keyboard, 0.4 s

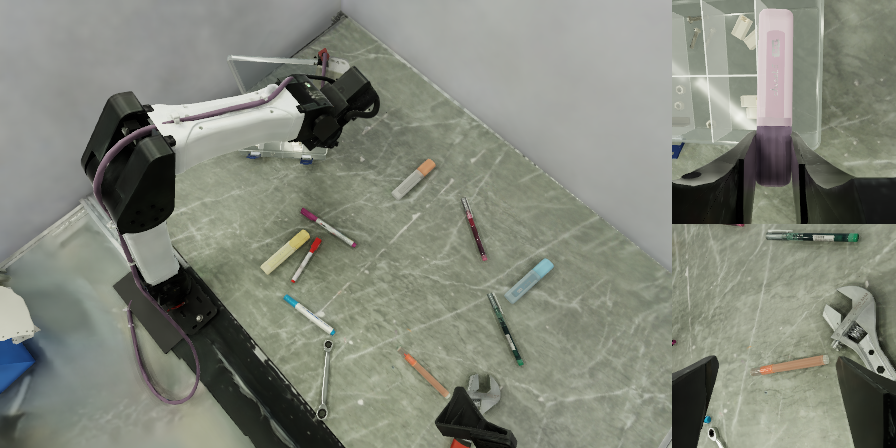R 211 606 -108, 51 48 72, 51 50 -70, 89. L -48 660 414, -12 76 64, 97 22 -7, 23. Camera 748, 0 95 31, 100 0 0

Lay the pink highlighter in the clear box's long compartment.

L> f21 w6 x11
